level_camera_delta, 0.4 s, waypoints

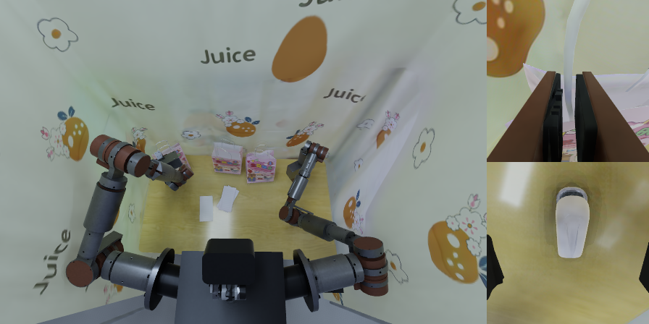R 308 1231 453, 7 99 -12, 89 -1 46, 72. L -387 1060 489, -43 58 69, 85 1 52, 7. Camera 1309, 1 92 40, 100 -1 0

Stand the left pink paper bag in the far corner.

R500500500 L475497498500478500495
